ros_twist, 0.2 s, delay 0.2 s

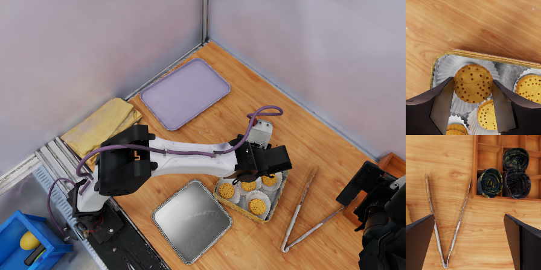R 468 -196 273, 82 -7 -57, 5 -98 19, 86. L 433 80 55, 58 27 -77, 43 -90 1, 47. Camera 156 2 764, 31 30 -90, 71 -71 0

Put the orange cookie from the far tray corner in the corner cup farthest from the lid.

right_twist: {linear: {x: 0.000, y: 0.000, z: 0.000}, angular: {x: 0.00, y: 0.00, z: 0.00}}
right_gripper: {position: 0.086}
left_twist: {linear: {x: -0.002, y: 0.002, z: -0.002}, angular: {x: 0.01, y: -0.01, z: -0.01}}
left_gripper: {position: 0.036}
